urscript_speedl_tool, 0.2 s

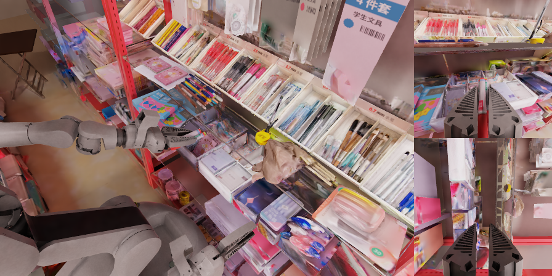R 109 716 368, 80 0 60, 0 -100 0, 37. L -65 700 718, 82 40 40, 44 0 -90, 31. Camera 840, -1 70 71, 100 1 0

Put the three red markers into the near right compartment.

speedl(in_tool([0.000, 0.000, 0.000, 0.00, 0.00, 0.00]), a=5) # right
rq_move(175) # right
speedl(in_tool([0.015, -0.035, 0.134, 0.10, 0.08, -0.04]), a=5) # left
rq_move(196) # left
